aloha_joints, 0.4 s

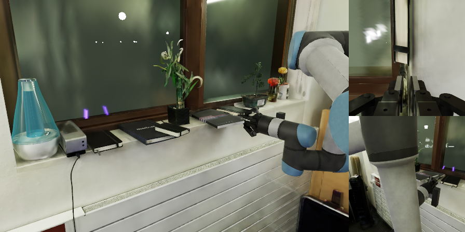R joints -225 -16 98 -262 -43 90, 666 -220 5, 100 4 -1, -1 1 -100, 8. Camera -20 620 312, 79 -56 -27, -58 -82 0
[-3.929, -0.274, 1.718, -4.579, -0.743, 1.571, 0.10]

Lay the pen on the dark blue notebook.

[-3.930, -0.286, 1.725, -4.573, -0.742, 1.571, 0.00]
